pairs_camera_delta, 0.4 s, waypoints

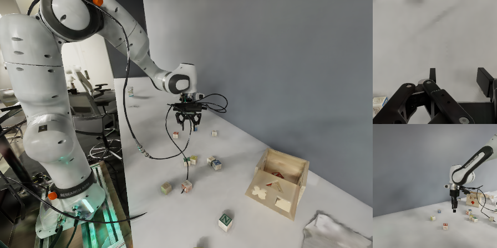R 13 27 857, 2 89 46, -99 -5 13, 57. Camera 513, -4 -89 -45

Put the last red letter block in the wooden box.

position x=-82 y=-4 z=+94 rotation rx=-0.6 ry=+2.7 rz=-0.1 grip=+1
